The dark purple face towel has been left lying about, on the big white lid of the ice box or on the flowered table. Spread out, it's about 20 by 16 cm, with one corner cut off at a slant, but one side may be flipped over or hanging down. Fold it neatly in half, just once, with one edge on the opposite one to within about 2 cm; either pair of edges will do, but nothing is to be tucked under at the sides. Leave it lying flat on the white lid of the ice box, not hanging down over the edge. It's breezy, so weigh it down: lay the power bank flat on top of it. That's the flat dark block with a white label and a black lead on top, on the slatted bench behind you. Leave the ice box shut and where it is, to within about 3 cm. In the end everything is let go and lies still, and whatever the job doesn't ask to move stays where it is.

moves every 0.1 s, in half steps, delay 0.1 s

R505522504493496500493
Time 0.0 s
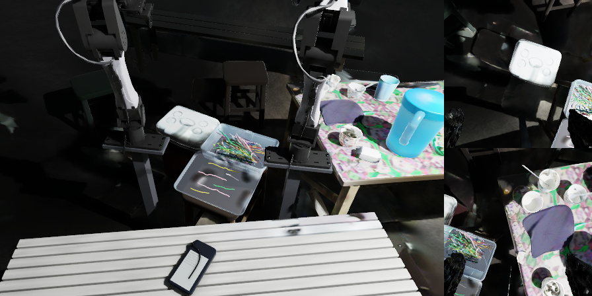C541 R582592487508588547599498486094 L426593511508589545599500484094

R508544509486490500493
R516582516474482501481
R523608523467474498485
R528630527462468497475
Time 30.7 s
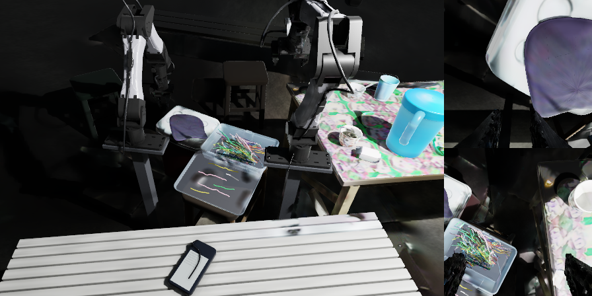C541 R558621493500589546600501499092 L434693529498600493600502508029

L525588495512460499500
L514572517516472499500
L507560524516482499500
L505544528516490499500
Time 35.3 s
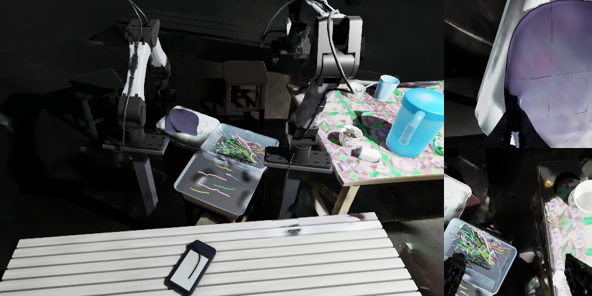C541 R558621493500589546600501499092 L433710540499600499600501493008

hold
hold
hold
hold
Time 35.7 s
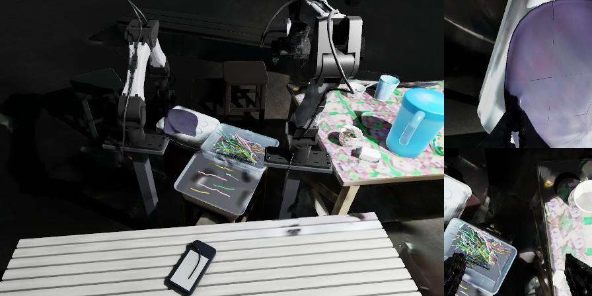C541 R558621493500589546600501499092 L432711540498600498600501492008

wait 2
L507478500
L513458498500498500492
L526438499
L536418503503494501492
L549402513507494500492
L561398515509492499492
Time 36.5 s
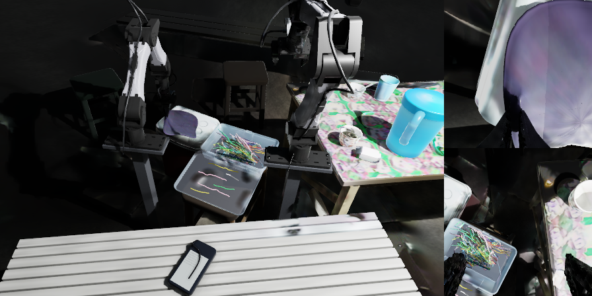C541 R558621493500589546600501499092 L434707537498600494600502492008

L567410513509492499492
L571420512507490500492
L575428515507490500492
L578432515509490499492
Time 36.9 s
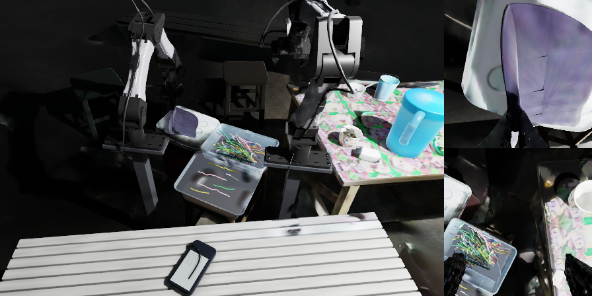C541 R558621493500589546600501499092 L443699538497600494600502493008

L579444514508488497492
L581456513508488497492
L579472514508488497492
L579492510508488497492
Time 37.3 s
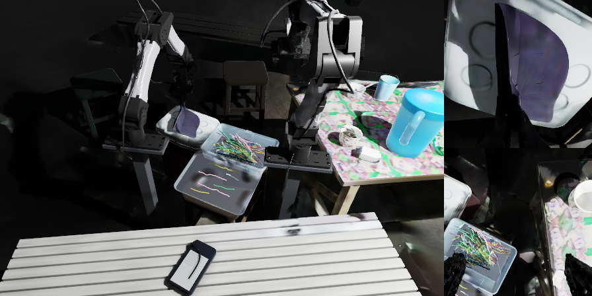C541 R558621493500589546600501499092 L454695539497600496600503494008

L570518504504488499492
L561542497502488499492
L554558498500488500492
L550562503503488498492
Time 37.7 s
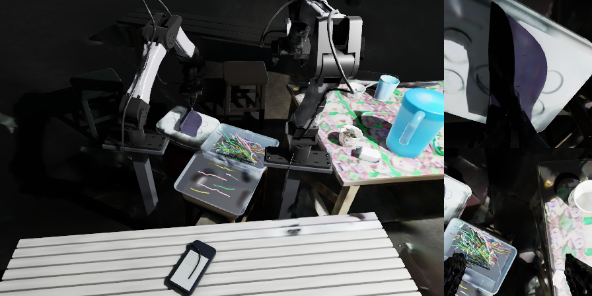C541 R558621493500589546600501499092 L464698539497600496600503496008

L551560514508488497492
L551558519509488496492
L546554518509488496492
L537550516507486496492
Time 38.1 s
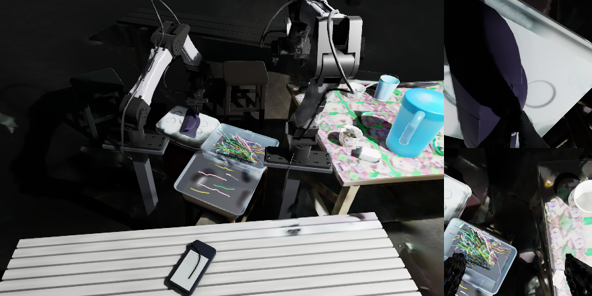C541 R558621493500589546600501499092 L470709538496600494600504499008

L527526515509490496492
L524512515509492496492
L521508510508496494492
L518508509507496496492
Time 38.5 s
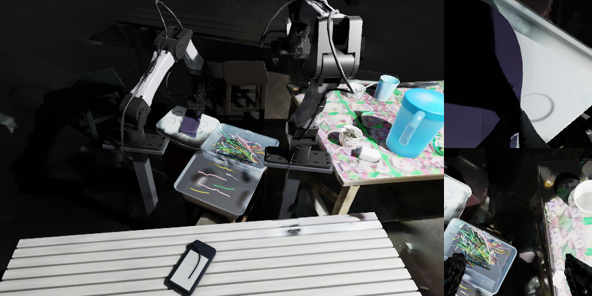C541 R558621493500589546600501499092 L472712538496600494600504503008

L518508509507496496492
L518508509507496496492
L516506509507498496492
L513504508505498497492
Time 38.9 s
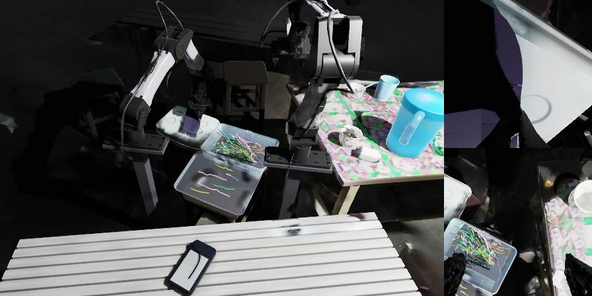C541 R558621493500589546600501499092 L472713538497600495600504504008

L507502507
hold
hold
L498498494
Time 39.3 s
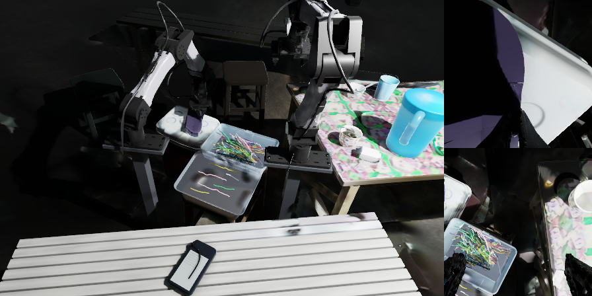C541 R558621493500589546600501499092 L474714540498600498600502505008

L498498494
L498498497
L498498497
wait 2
L498500489
L498502482
L497502473
L496500469
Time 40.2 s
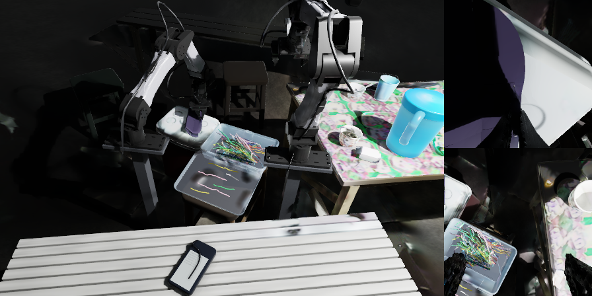C541 R558621493500589546600501499092 L474715540498600499600502505008

L497496471
L496494476
L495494479495500503492
L494494480495500503492
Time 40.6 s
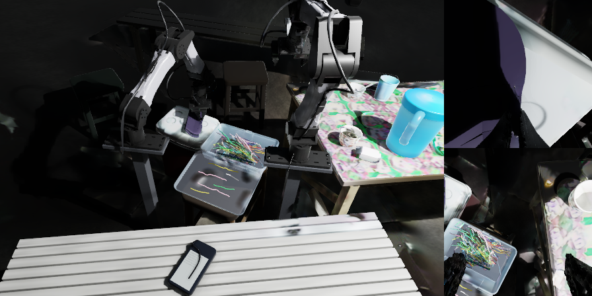C541 R558621493500589546600501499092 L474715538499600501600501505008

L494494480495500503492
L494492480495500503492
L495492482495500503492
L495494486
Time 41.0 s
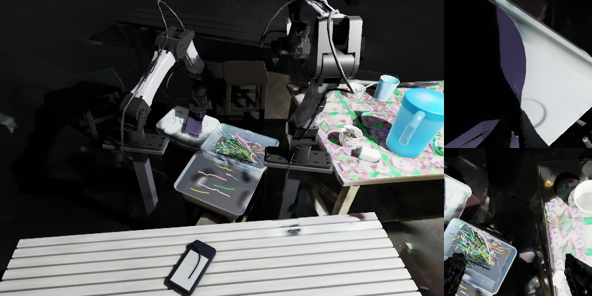C541 R558621493500589546600501499092 L474715537499600500600501505008

L496494493
L496494493
L497494495
L496494498
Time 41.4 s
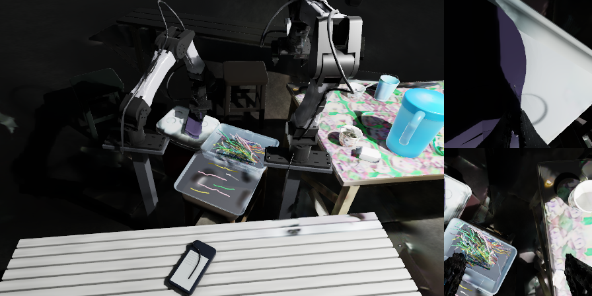C541 R558621493500589546600501499092 L474715536498600499600502505008

L497496499
L499496503
L502496506
L500496507
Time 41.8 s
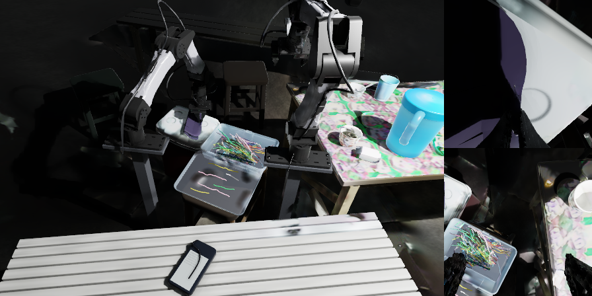C541 R558621493500589546600501499092 L473715535498600497600503505008

L501496509
L503496508
L503496508
L503496508
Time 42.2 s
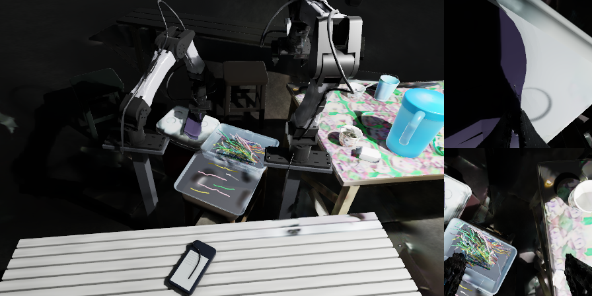C541 R558621493500589546600501499092 L473715535497600497600503505008

L503496508
L503496508
L503498508
L503498508
L503498508
L504498507
L504498507
L504498507
L502498506
L502498506
L503498508502500499514
L503498505502500499512
L503498505502500499510
L503500505
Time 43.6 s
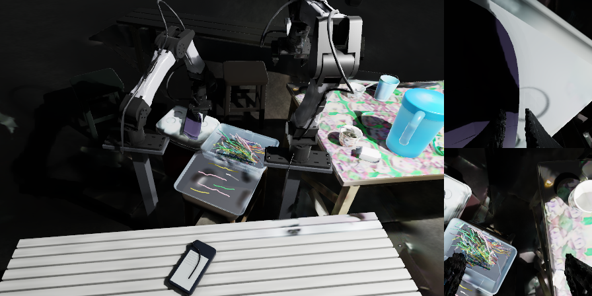C541 R558621493500589546600501499092 L474714535498600497600502505020

L502500506
L501500504
L502474503
L502450503
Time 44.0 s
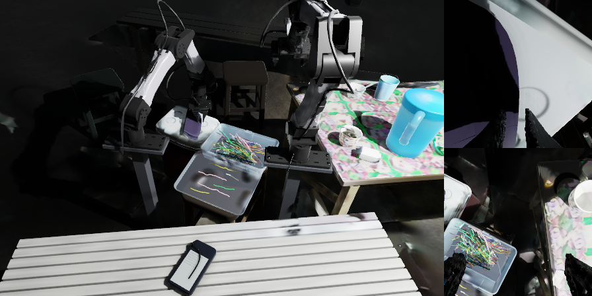C541 R558621493500589546600501499092 L474714535498600497600502505020

L506408494500504500500
L507378481498508501500
L523382427495528503500
L542402373490548507500
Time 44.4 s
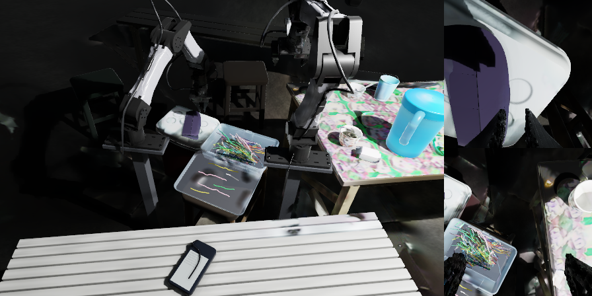C541 R558621493500589546600501499092 L476699539501600504600499504020

L554434326485568510509
L558452314486578512509
L546460317490582509517
L534460325491584508513
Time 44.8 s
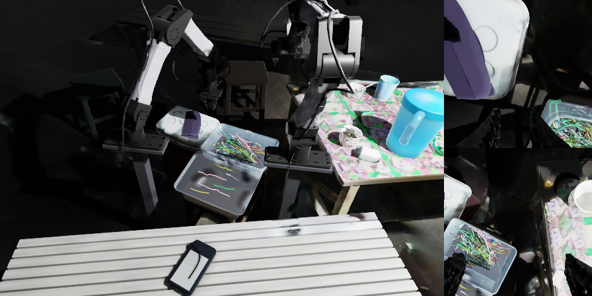C541 R558621493500589546600501499092 L488684516501600502596500471031

L524464335494586509519
L517470339496586508513
L505480342495588511519
L497486345495588511513
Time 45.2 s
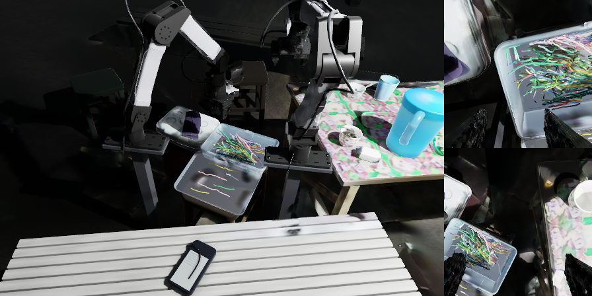C541 R558621493500589546600501499092 L496676491502600502574500432056

L488490354495588511519
L482494358498586511513
L476498364498586511517
L472502369498586511510
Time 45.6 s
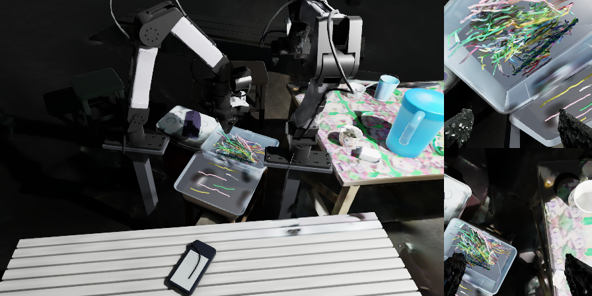C541 R558621493500589546600501499092 L499672467502600502536501407080

L467504375499588513510
L463506380501588512505
L458508384501588512500
L457510389502586511500
